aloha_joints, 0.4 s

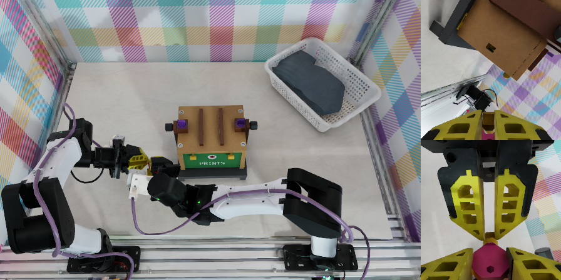R joints 77 106 66 12 36 -38, 218 162 173, 75 55 -38, 58 -26 77, 25. L joints 9 82 50 -58 66 -31, 242 188 164, 14 -90 -41, 58 -27 77, 9. Camera -159 -6 967, 50 1 -87, -1 -100 -1
[0.154, 1.438, 0.868, -1.011, 1.147, -0.540, 0.10, 1.335, 1.854, 1.158, 0.217, 0.636, -0.667, 0.27]

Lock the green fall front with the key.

[0.153, 1.438, 0.868, -1.011, 1.146, -0.540, 0.24, 1.335, 1.854, 1.158, 0.217, 0.635, -0.667, 0.00]
